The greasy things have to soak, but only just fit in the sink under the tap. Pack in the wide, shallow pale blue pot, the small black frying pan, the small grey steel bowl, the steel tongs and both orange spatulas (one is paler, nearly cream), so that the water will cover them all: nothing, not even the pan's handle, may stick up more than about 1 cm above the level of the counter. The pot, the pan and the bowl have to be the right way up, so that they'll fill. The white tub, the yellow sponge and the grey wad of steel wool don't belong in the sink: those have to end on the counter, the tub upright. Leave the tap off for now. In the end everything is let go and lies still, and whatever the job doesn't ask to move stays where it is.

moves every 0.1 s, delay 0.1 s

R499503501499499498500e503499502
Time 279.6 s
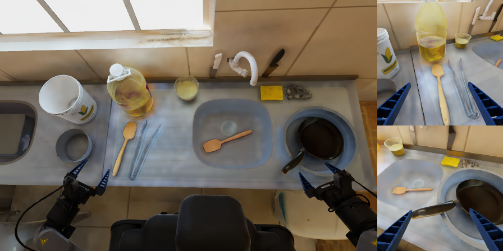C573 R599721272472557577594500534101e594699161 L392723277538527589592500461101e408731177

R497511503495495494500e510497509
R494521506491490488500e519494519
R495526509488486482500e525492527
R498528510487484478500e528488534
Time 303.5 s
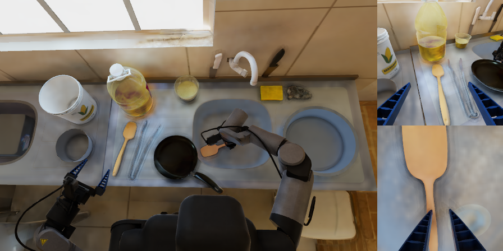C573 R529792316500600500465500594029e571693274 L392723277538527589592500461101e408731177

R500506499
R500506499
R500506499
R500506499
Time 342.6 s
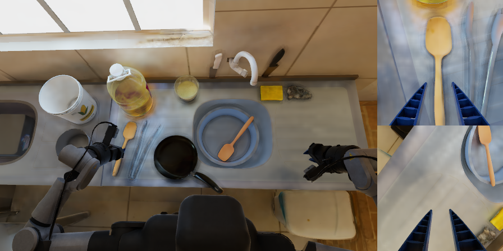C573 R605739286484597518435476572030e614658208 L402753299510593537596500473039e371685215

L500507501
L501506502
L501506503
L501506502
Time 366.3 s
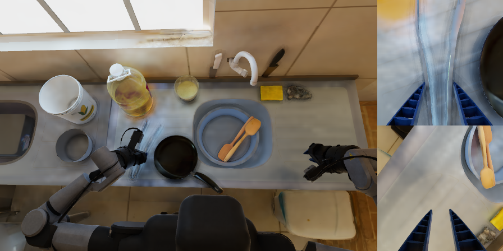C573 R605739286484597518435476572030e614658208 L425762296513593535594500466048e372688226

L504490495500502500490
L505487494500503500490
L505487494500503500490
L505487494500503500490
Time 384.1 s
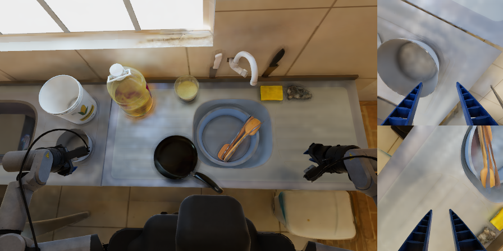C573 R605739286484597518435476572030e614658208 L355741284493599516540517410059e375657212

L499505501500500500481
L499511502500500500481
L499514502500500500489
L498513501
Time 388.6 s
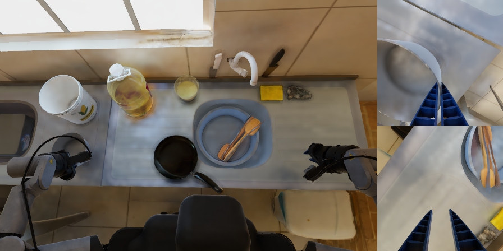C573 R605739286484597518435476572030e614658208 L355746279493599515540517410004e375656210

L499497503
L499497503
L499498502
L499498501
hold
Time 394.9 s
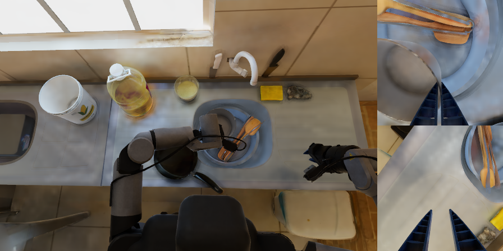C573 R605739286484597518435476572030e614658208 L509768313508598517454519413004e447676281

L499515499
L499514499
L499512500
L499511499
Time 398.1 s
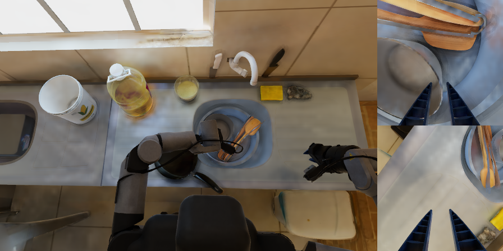C573 R605739286484597518435476572030e614658208 L509784313508598516455518413026e450686281

hold
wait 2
L499494499
L499488498
L499484498
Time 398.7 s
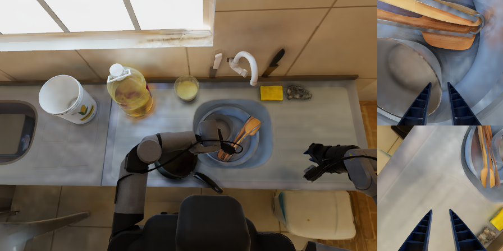C573 R605739286484597518435476572030e614658208 L508783313508598516455518413028e450685281

L499484498
L499485498
L499485498
L499487498
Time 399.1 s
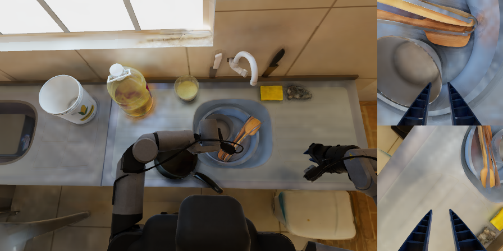C573 R605739286484597518435476572030e614658208 L508778312508598516455518413028e448682281

L500487498
L499485497
L499484498
L499484498
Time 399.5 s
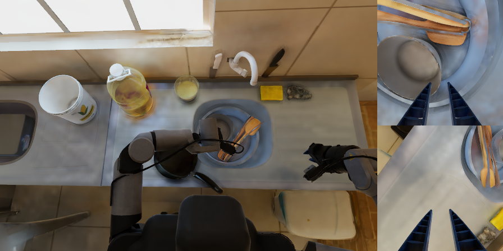C573 R605739286484597518435476572030e614658208 L507772311508598516455518413028e447678281

L500484497
L500484498
L499487498
L499487498
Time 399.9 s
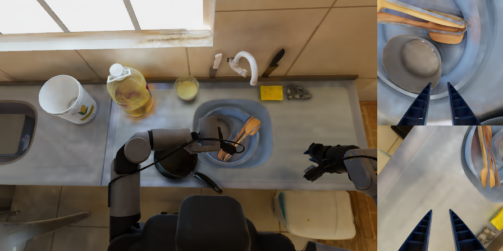C573 R605739286484597518435476572030e614658208 L507766310508598516455518413028e445674281

L499486498
L500484499
L500484499
L500484499
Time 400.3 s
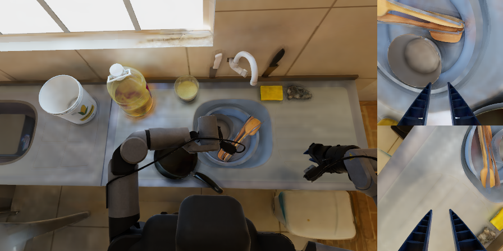C573 R605739286484597518435476572030e614658208 L507760309508598516455518412028e444671281

L500484499
L500487499
L500493499
L500497499
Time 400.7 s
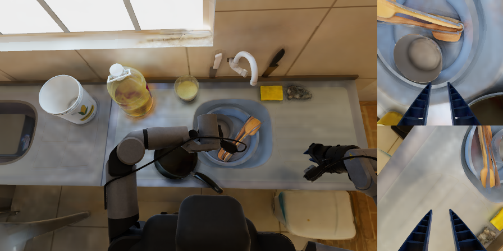C573 R605739286484597518435476572030e614658208 L507756309508598516455518412028e443668280

hold
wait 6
L497499501e497500500
L491497503500499499500e490499500
L481494506499498499500e481498499
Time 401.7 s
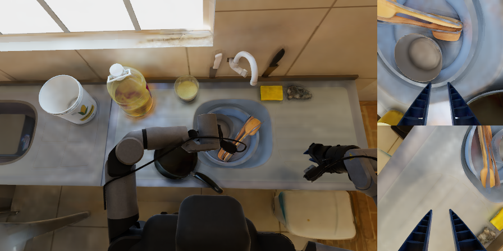C573 R605739286484597518435476572030e614658208 L506755309508598517455518413028e443668280

L472491508499497498500e472497497
L463488509499496497500e463496495
L456487509499495497500e457495491
L449485508499494497500e453495486
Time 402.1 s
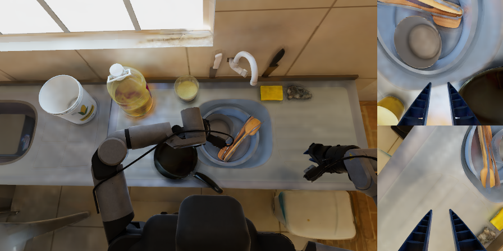C573 R605739286484597518435476572030e614658208 L496750313510598516458519411028e431666280

L443484504499494497500e449495481
L438484501500494498500e447495475
L436484497501494498500e449495469
L435484492501494499500e451494463
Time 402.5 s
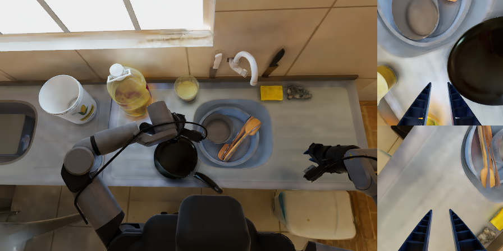C573 R605739286484597518435476572030e614658208 L469742316513598517467520408028e408663271

L435485487501493500500e455494459
L437486483501493500500e459494455
L440487479501494501500e464493452
L444488476502495502500e471493452
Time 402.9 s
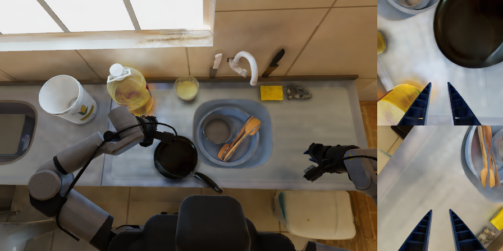C573 R605739286484597518435476572030e614658208 L443735311512597520475522406028e389660254

L451489475502495502500e477494453
L457491475501495502500e483494458
L464493477500496502500e488495463
L472494480500497502500e492496470
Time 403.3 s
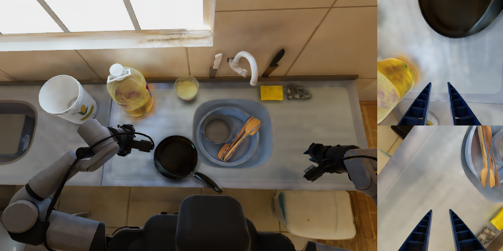C573 R605739286484597518435476572030e614658208 L423730302507597523481524405028e379657236

L480496485501497502500e495497478
L489498491e498498487
L495500496e499499496
hold
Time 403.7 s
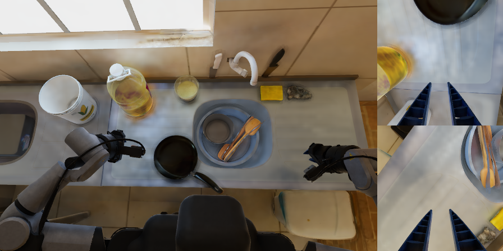C573 R605739286484597518435476572030e614658208 L415729297504597524483525405028e377656228

hold
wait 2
R496500503e500500503
R484502509500498501500e500501512
R467504518499495501500e499503524
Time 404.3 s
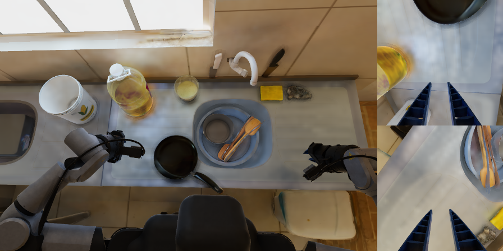C573 R604739286484597518435476572030e614658208 L415729297504597524483525405028e377656228

R451505524499493501500e498504535
R435504527500491501500e494504543
R422503526500489501500e489504550
R412502522500487501500e482502556
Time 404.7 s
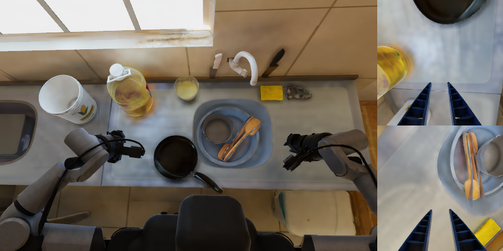C573 R587741296482597516431476568030e614659221 L415729297505597524483525405028e377656228

R405502515500487501500e475501558
R401501504500486500500e468500557
R400500493500485500500e461498555
R403500483500486500500e455496550
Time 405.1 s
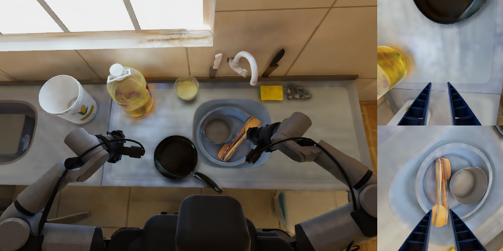C573 R544742303478597511420476555030e603660247 L415729297505597524483525405028e377656228

R411501474500486500500e452495543
R420502467501486499500e451495536
R432503464501488499500e452495529
R443504462500489499500e456496522
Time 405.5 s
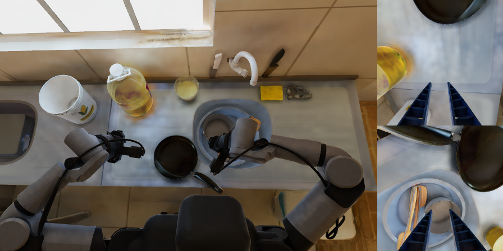C573 R509743294477597507412476540030e585658264 L415729297505597524483525405028e377656228

R457504466500491499500e462496516
R469503473500493499500e472497510
R483502484500495499500e483498505
R493501494e494499502
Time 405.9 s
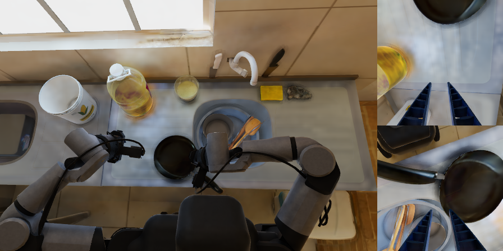C573 R494745283478597505408478532030e572657271 L415729297505597524483525405028e377656228

R499500498
hold
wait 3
R498506500
R497511501
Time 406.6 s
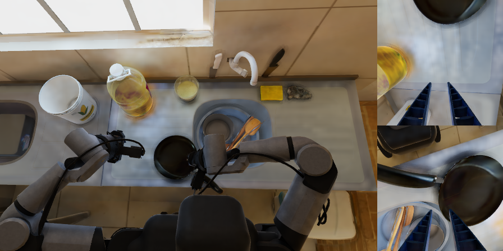C573 R492745281478597504407478529030e570657272 L415729297505597524483525405028e377656228

R497514500
R498513500
R498512500500500500500
R498511500
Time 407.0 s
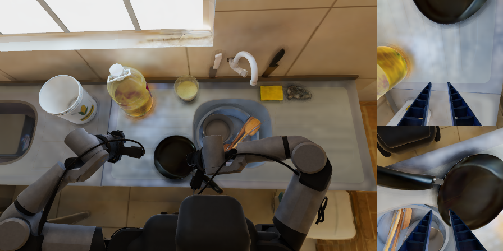C573 R491750282478597505407478529030e568659273 L415729297505597524483525405028e377656228

R498509499
R499508500
R499508500
R498508500
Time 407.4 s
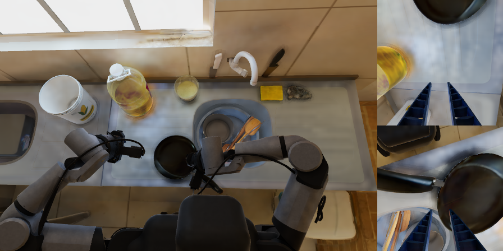C573 R490753282478597505407477529030e567661274 L415729297505597524483525405028e377656228

R498508499
R499507500
R499506500
R499505500
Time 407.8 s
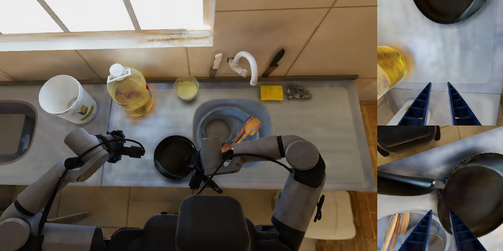C573 R490755282478597505407478529030e566662274 L415729297505597524483525405028e377656228

R499505500
R499505500
R499505500
R499505500
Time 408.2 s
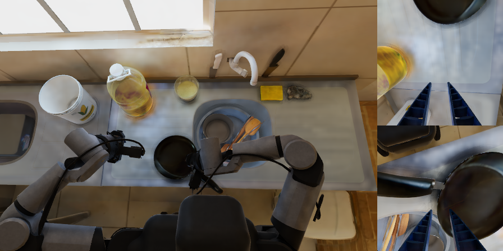C573 R489757282478597505407478529030e565663275 L415729297505597524483525405028e377656228

R499506500
R499506499
R499505499
R499505500
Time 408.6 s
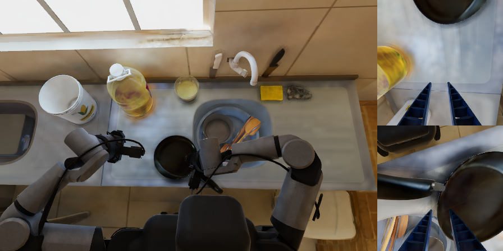C573 R489758282478597505407478529030e565664275 L415729297505597524483525405028e377656228

R499505500
R499504500
R499503500
R500502500
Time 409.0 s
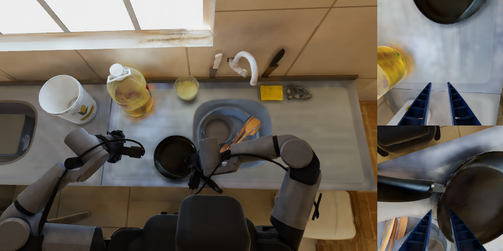C573 R489760282478597505407478529030e564665276 L415729297505597524483525405028e377656228

hold
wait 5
R500500500500500500470
R500500500500500500470
R500500500500500500485
